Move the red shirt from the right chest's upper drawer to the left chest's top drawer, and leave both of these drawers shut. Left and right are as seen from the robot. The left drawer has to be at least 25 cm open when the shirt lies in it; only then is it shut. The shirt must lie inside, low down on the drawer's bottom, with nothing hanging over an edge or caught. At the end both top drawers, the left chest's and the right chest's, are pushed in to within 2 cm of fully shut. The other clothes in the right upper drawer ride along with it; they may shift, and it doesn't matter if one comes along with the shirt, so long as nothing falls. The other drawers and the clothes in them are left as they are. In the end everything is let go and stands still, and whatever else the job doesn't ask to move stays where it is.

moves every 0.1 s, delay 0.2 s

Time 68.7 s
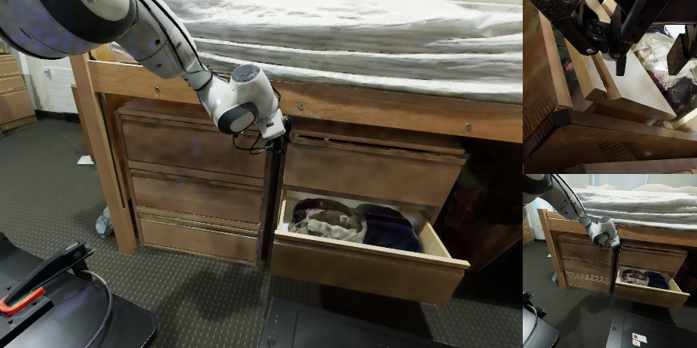C529 R528590465540575553546434559044e431499355

R499510509
R499510506
R499510504
R498508503
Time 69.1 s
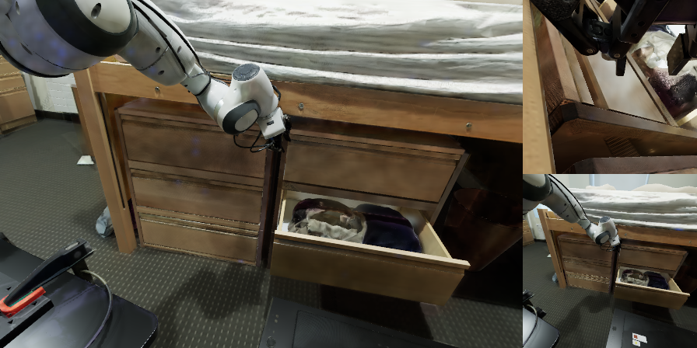C529 R528590467541575552546434559044e432504354

R499507502e502514494
R500506501
R501505500
R502502500
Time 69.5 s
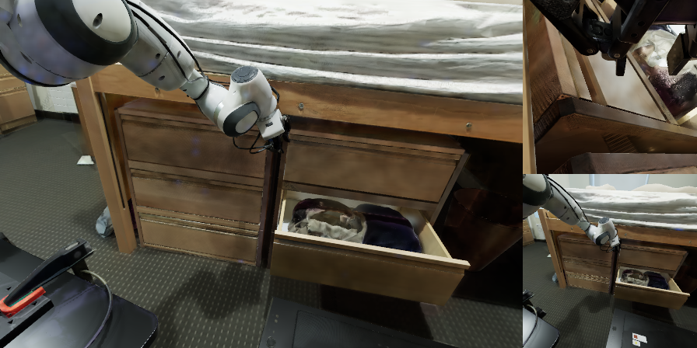C529 R528591468541575552545434560044e432507353

R501499502
R501497503
R500496503
R499498502
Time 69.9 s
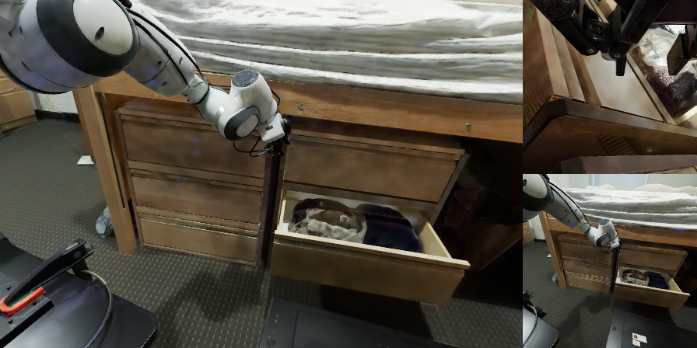C529 R528592467541574553546433559044e432510352

hold
hold
hold
hold
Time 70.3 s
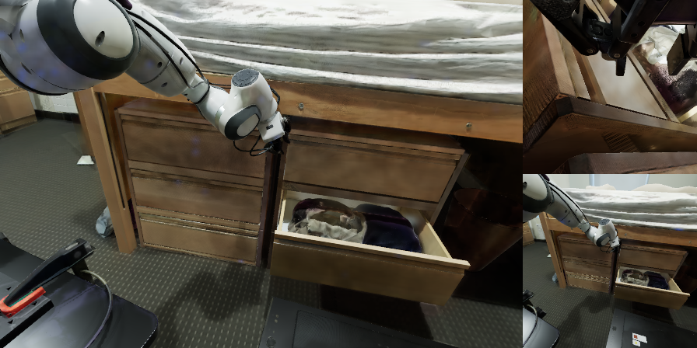C529 R528592468541574554545432558044e432510352

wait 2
R496501489
R492501480
R485502468498499501500
R479499461496498502500
R474493456495497503500
R471489454494497504500
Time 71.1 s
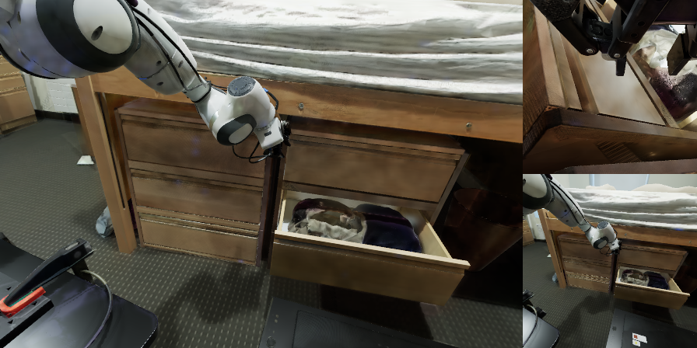C529 R528594463544571556544429555044e433504353

R468483451492495506500
R467479451491494507500
R468477452490494507500
R465471445489493507500
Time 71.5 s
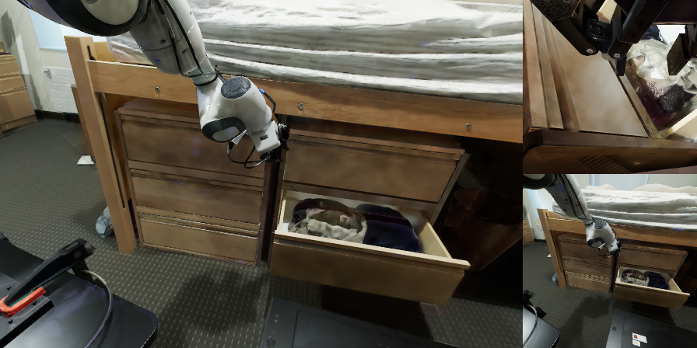C529 R525592453543572555545430556044e439488352

R463466438488492507500
R467473448490494506500
R473480459493495505500
R478489472495496504500
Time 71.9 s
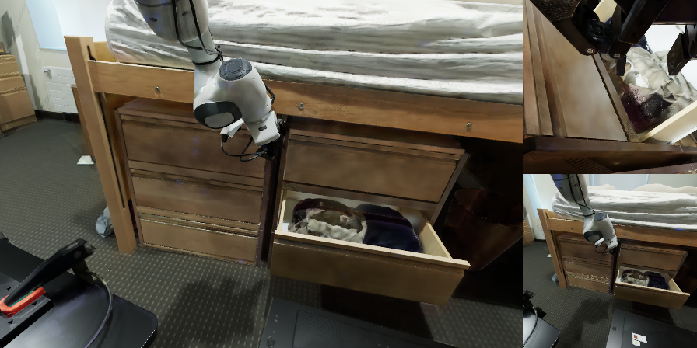C529 R520585442537577552545436562044e443471347

R482496481496497503500
R486500485496497502500
R489500488497498501500
R492499491498498501500
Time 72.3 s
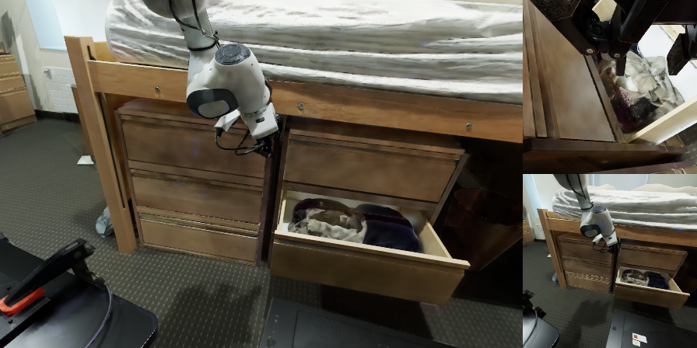C529 R516582436534580550546439565044e444461343

R496498493
R499497496
R500498499
hold
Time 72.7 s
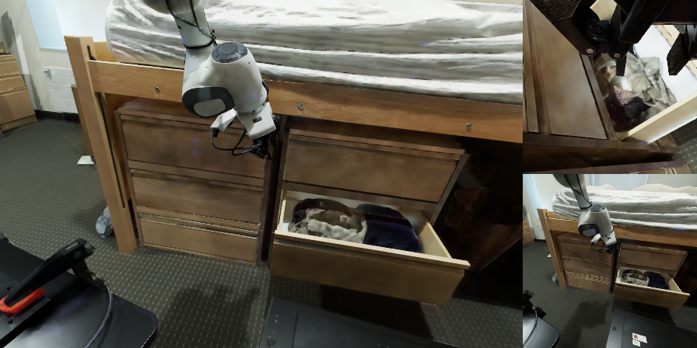C529 R514582434533581549545441567044e444459342

R499501502
R500502502
R500502502
R501502501
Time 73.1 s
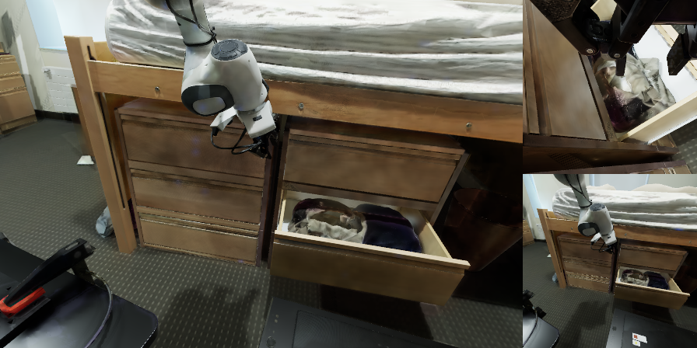C529 R514581433533581549545441567044e444458342

R501502501
R501502501
R501502502
R501502502
R501502502
R502501502
R502501502
R502501502
R502501502
R502501502
R501501501
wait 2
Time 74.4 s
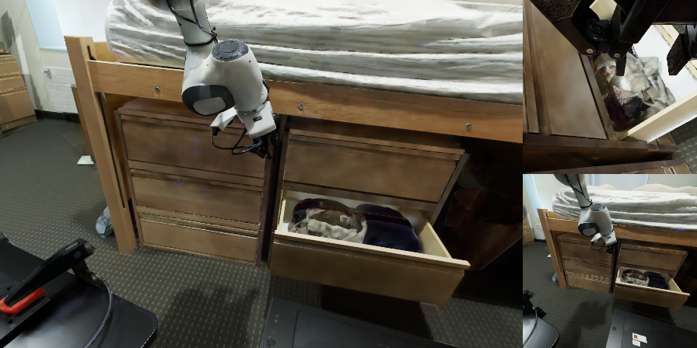C529 R514581434532581549545441567044e444458342

hold
hold
hold
hold
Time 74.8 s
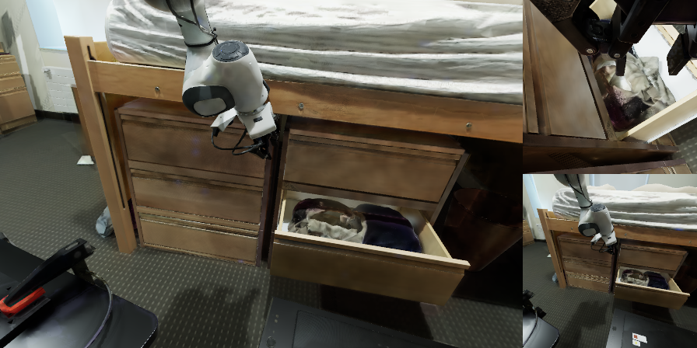C529 R514582434532581549545441567044e444458342

done
